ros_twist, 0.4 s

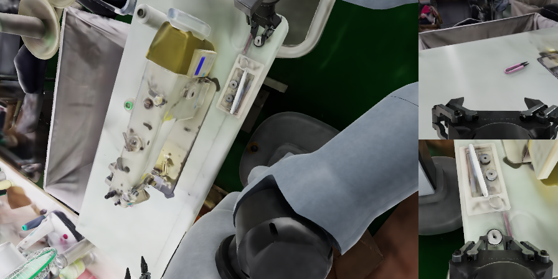R 233 -458 27, 8 40 -91, 98 -18 0, 25. L 295 452 111, 75 -29 -60, -36 -93 0, 103. Camera 55 -367 743, 24 32 -91, -85 -39 -36

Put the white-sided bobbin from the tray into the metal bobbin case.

right_twist: {linear: {x: -0.002, y: 0.000, z: 0.000}, angular: {x: 0.00, y: 0.00, z: 0.00}}
right_gripper: {position: 0.040}
left_twist: {linear: {x: 0.000, y: 0.000, z: 0.000}, angular: {x: 0.00, y: 0.00, z: 0.00}}
left_gripper: {position: 0.103}
